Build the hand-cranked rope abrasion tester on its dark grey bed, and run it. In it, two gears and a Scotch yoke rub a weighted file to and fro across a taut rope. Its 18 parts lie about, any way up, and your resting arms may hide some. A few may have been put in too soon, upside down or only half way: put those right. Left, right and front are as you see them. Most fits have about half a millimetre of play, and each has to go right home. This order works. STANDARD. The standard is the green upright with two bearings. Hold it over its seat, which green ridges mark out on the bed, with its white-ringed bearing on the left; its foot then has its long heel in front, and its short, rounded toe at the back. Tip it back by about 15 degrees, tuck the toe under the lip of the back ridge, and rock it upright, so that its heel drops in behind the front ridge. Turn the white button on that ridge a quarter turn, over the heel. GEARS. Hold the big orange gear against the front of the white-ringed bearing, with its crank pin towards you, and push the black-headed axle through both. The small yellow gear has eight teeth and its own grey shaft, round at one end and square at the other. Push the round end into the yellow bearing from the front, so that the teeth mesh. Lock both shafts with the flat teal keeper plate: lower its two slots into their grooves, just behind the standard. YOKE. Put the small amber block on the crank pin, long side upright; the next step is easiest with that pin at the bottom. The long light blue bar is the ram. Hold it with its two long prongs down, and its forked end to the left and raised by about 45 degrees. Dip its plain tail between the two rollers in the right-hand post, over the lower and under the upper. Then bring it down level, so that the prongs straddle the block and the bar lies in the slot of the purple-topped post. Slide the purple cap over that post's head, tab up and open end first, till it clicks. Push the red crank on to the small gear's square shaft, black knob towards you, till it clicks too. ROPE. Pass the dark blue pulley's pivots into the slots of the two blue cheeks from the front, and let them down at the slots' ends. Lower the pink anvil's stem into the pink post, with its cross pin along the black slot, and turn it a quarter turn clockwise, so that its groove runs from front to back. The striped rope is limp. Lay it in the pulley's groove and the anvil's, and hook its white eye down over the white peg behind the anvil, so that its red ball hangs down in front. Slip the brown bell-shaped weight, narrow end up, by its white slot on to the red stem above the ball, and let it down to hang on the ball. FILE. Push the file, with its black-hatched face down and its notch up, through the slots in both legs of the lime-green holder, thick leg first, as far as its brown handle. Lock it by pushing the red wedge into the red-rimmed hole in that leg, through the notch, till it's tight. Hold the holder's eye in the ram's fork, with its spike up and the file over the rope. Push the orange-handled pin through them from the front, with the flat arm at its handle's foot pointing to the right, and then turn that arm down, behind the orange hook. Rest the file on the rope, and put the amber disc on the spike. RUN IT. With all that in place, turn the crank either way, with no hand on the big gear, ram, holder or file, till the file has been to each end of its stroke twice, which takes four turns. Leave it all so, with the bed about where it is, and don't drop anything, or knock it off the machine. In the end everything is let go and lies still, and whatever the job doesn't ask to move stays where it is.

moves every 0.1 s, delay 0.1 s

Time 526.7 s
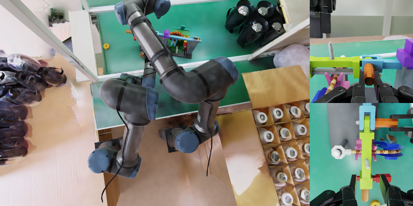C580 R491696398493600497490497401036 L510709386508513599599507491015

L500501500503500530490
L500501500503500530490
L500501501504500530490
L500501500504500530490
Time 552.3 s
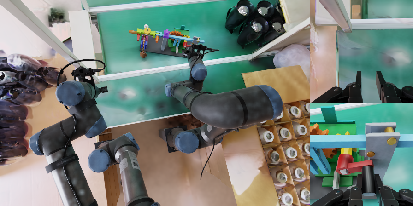C580 R574719378509563577599500489019 L437685294496597525598499519023

hold
R499497500
R498493500
R494487501
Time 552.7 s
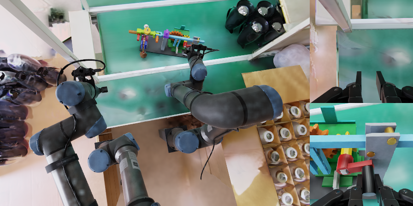C580 R573718378509563577599500489019 L437685294496597525598499519023

R491484501
R486485502
R484487502
R481491503
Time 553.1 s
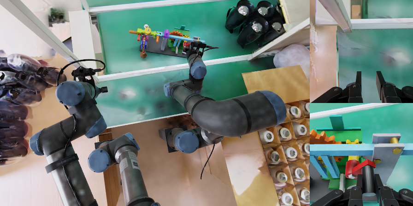C580 R570714378509563577599500489019 L437685294496597525598499519023

R480493503
R479498503
R479501502
R480506502
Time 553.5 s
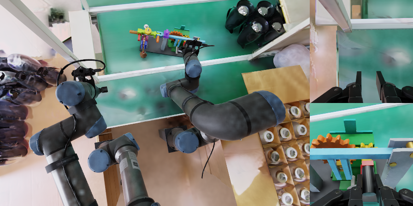C580 R562712379509563577599500489019 L437685294496597525598499519023

R481510502
R484514502
R486516502
R490519501
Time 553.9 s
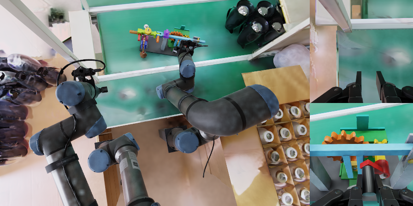C580 R556716380509563577599500489019 L437685294496597525598499519023

R492520500
R497522499
R500522499
R505522499
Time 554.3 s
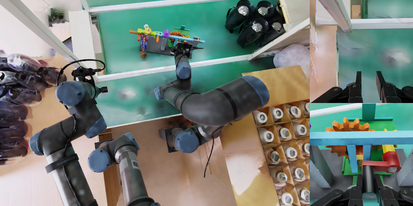C580 R554723380509563577599500488019 L437685294496597525598499519023

R507521499
R512520498
R514518497
R517514497
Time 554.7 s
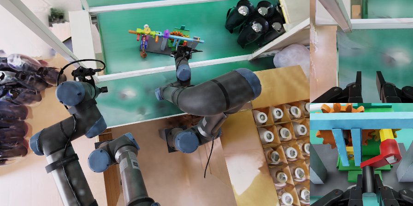C580 R557729380509563577599500489019 L437685294496597525598499519023

R518511497
R520507497
R521504496
R521499497
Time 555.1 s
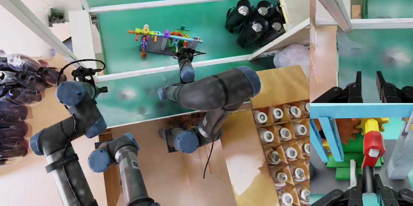C580 R564732379509563577599500489019 L437685294496597525598499519023

R521496497
R519491497
R517488497
R514485498
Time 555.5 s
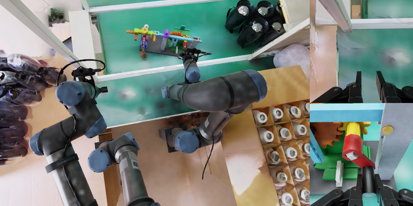C580 R571729378509563577599500489019 L437685294496597525598499519023

R511483498
R507481499
R504479499
R500479500
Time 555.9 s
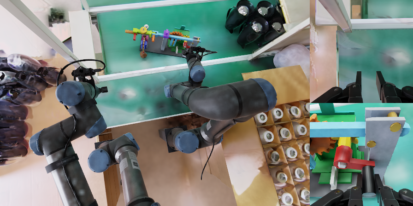C580 R574724378509563577599500488019 L437685294496597525598499519023

R497479501
R492481501
R489482501
R485484502
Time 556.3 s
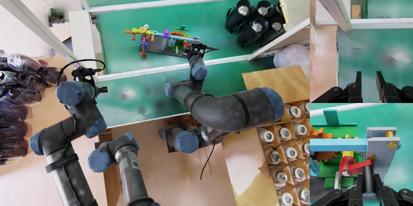C580 R572716378509563577599500489019 L437685294496597525598499519023

R484487502
R481491503
R480494502
R483498502
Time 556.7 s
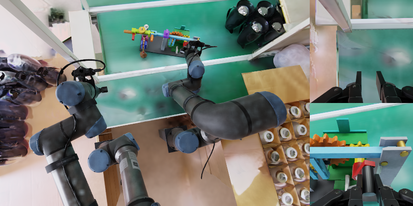C580 R567712379509563577599500489019 L437685294496597525598499519023

R487501501
R494502501
R497501501
hold
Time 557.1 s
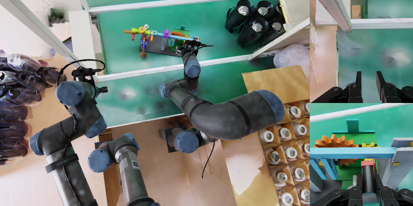C580 R562712379509563577599500489019 L437685294496597525598499519023

hold
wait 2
R496501500
R492502500
R486506501
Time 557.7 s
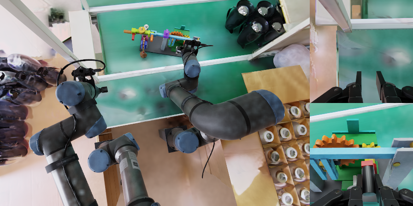C580 R561712379509563577599500489019 L437685294496597525598499519023

R484509501
R484514502
R486516501
R489519501
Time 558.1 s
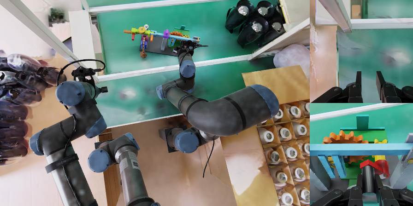C580 R556716380509563577599500489019 L437685294496597525598499519023

R492520500
R496521500
R500522499
R504521499
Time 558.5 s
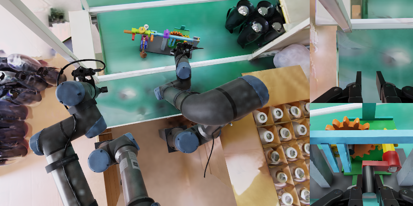C580 R554723380509563577599500489019 L437685294496597525598499519023

R507521498
R511519498
R514517497
R517514497
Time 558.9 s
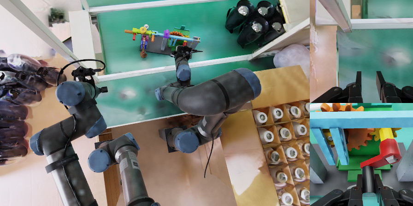C580 R557729380509563577599500488019 L437685294496597525598499519023

R518511497
R520507497
R521504496
R521499496
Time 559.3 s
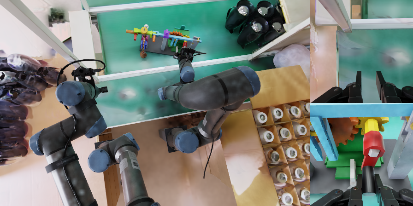C580 R564732379509563577599500489019 L437685294496597525598499519023

R520496496
R518491497
R517489497
R514485497
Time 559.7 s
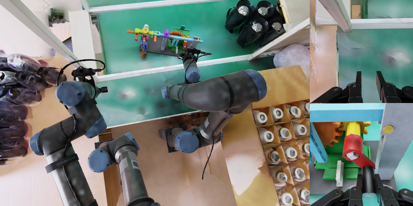C580 R571729378509563577599500489019 L437685294496597525598499519023

R512483498
R508480499
R504479500
R500479500
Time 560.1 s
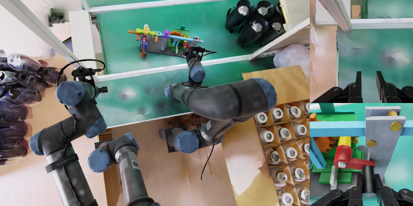C580 R574723378509563577599500489019 L437685294496597525598499519023

R497479500
R492480501
R489481501
R485484502
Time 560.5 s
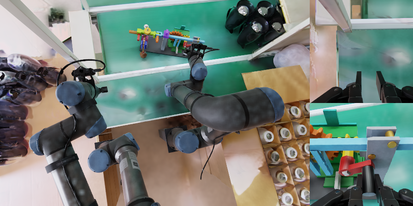C580 R572716378509563577599500489019 L437685294496597525598499519023

R484486502
R481491502
R480493502
R479498502
